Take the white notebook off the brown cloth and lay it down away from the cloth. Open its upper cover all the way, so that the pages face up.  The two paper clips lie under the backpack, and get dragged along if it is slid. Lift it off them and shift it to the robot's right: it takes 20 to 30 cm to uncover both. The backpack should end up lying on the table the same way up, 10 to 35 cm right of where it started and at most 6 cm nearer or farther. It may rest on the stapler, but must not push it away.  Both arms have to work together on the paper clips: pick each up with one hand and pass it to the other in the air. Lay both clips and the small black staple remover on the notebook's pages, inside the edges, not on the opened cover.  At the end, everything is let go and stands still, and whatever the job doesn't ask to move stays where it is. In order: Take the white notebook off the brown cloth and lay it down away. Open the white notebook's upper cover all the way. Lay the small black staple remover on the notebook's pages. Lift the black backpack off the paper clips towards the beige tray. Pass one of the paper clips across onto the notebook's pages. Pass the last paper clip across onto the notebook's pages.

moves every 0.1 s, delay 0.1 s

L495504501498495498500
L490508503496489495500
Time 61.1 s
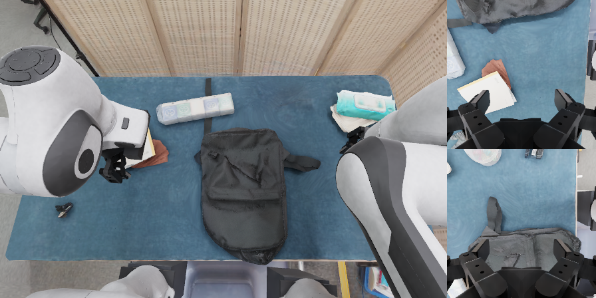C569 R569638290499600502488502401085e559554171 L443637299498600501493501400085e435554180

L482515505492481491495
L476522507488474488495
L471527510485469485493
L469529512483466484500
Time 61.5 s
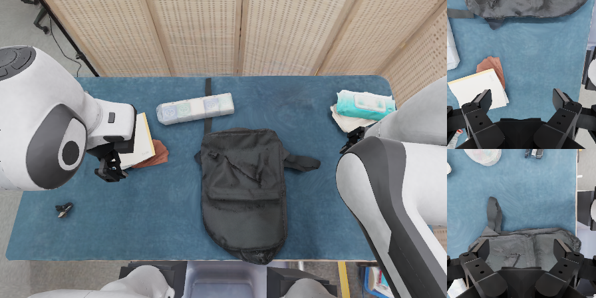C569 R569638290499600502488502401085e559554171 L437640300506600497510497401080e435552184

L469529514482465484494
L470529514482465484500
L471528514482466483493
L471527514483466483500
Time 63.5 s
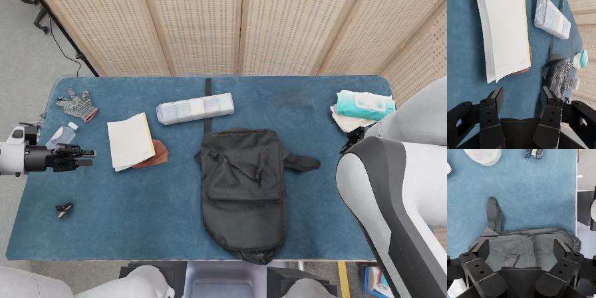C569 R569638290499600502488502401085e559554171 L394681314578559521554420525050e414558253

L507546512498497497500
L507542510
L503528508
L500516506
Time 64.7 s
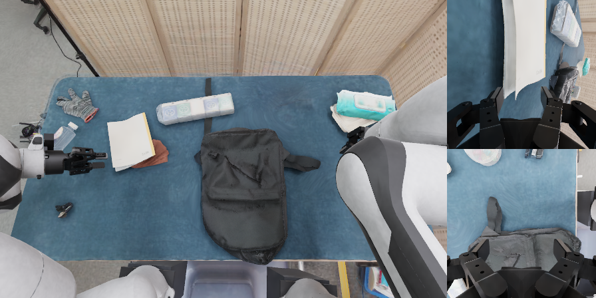C569 R569638290499600502488502401085e559554171 L396695317579557523550419529050e410566263

hold
hold
hold
hold
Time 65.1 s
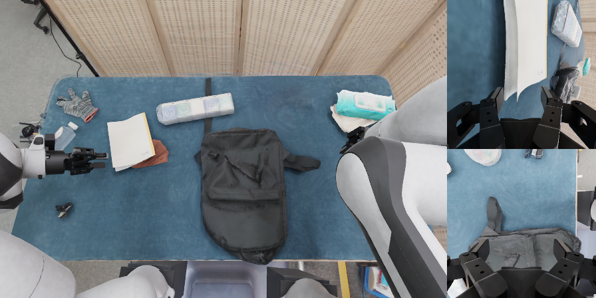C569 R569638290499600502488502401085e559554171 L396696317579557523551419529050e409566264

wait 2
L504505500
L507511500
L510518501
L512523500
L514520500
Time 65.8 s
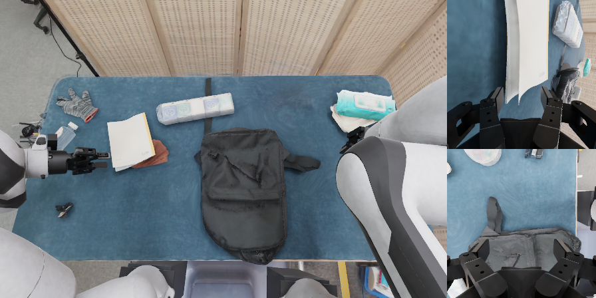C569 R569638290499600502488502401085e559554171 L396698318579557523550419529050e409567264

L514515500
L514508501
L513503502
L514501502
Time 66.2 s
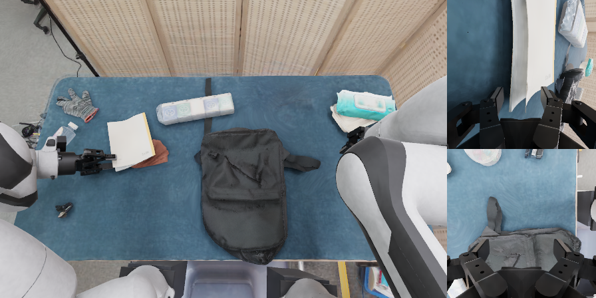C569 R569638290499600502488502401085e559554171 L400703318579556523550418529050e409570267

L515500502
L512500499499500501493
L508500497499500501493
L502500495499500501480
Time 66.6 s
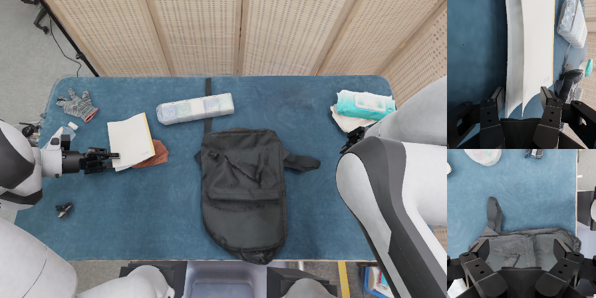C569 R569638290499600502488502401085e559554171 L402704320580556523550418528049e409570268

L499500495499500501486
L497500494499500501473
L495500493499500500485
L495499493499500500473
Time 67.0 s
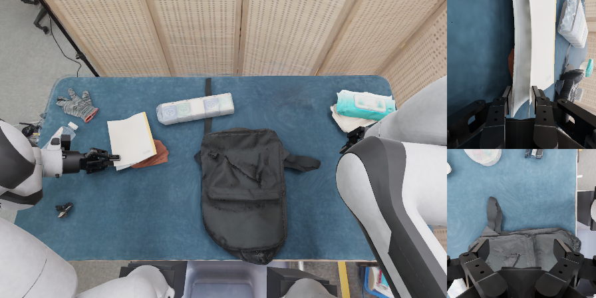C569 R569638290499600502488502401085e559554171 L402704320579556523550418529021e409570268

L495498493499500500485
L496496494499501500487
L497493495499500500487
L498486496498500500487
